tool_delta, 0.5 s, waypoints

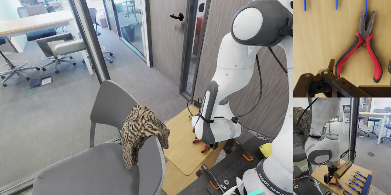R 258 792 438, -4 100 -2, 55 1 -84, 87. Camera 840, -6 67 74, 100 9 0

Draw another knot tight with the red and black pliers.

R507520484500501434448
